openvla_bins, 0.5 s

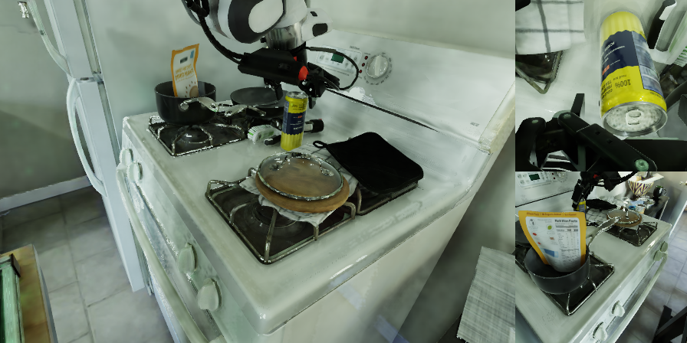R 96 -171 707, 22 57 79, -81 -34 47, 88. Camera 353, 5 -85 -53

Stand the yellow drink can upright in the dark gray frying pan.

128 129 128 128 128 128 254
